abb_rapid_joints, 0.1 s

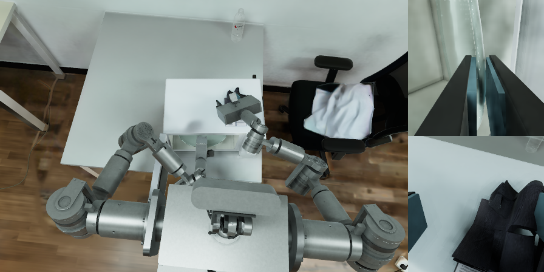R joints 147 -102 20 77 12 -73 -129, 527 -9 68, 68 36 -64, 47 -88 0, 82. L joints 16 103 40 -101 -34 89 -49, 363 86 -83, 66 4 -75, -75 -4 -66, 6. Camera -37 54 1063, 37 2 -93, 10 -100 2
T_ROB_R: MoveAbsJ [146.7,-102.3,19.6,77.5,12.2,-72.5,-128.8], vmax, fine, tool0;
T_ROB_R: g_MoveTo 82.0;
T_ROB_L: MoveAbsJ [16.0,103.3,40.3,-100.9,-34.0,89.0,-49.3], vmax, fine, tool0;
T_ROB_L: g_MoveTo 5.8;

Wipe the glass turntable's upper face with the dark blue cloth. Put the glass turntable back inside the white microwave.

T_ROB_R: MoveAbsJ [147.1,-102.2,19.4,77.6,12.4,-72.5,-128.5], vmax, fine, tool0;
T_ROB_L: MoveAbsJ [21.9,104.0,47.1,-97.5,-25.6,92.3,-53.0], vmax, fine, tool0;
T_ROB_L: g_MoveTo 0.0;
